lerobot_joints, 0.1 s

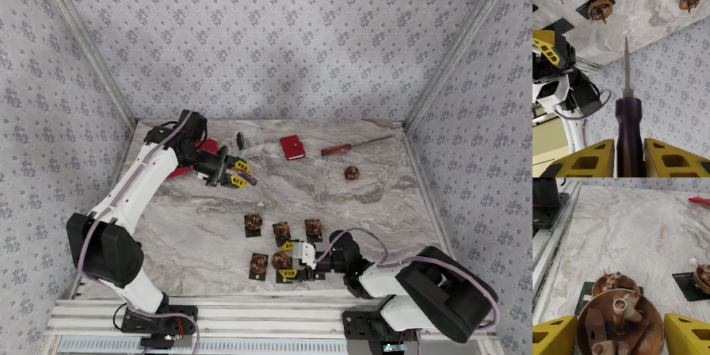R joints 38 84 7 53 -44 -23, 153 -36 70, 8 95 -30, 99 -6 9, 53. L joints -17 98 93 -66 58 -91, 311 71 260, -6 -86 -50, 92 -24 32, 17. Camera -82 12 868, 54 1 -84, 3 -100 1
{"right_j1.pos": 38.2, "right_j2.pos": 84.0, "right_j3.pos": 7.3, "right_j4.pos": 52.7, "right_j5.pos": -43.8, "right_j6.pos": -23.0, "right_grip.pos": 57, "left_j1.pos": -16.5, "left_j2.pos": 98.3, "left_j3.pos": 93.2, "left_j4.pos": -65.9, "left_j5.pos": 58.1, "left_j6.pos": -90.7, "left_grip.pos": 18}

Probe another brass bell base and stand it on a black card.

{"right_j1.pos": 38.0, "right_j2.pos": 87.6, "right_j3.pos": 6.1, "right_j4.pos": 52.1, "right_j5.pos": -43.2, "right_j6.pos": -23.2, "right_grip.pos": 41, "left_j1.pos": -16.6, "left_j2.pos": 98.8, "left_j3.pos": 93.1, "left_j4.pos": -65.4, "left_j5.pos": 57.9, "left_j6.pos": -91.0, "left_grip.pos": 0}
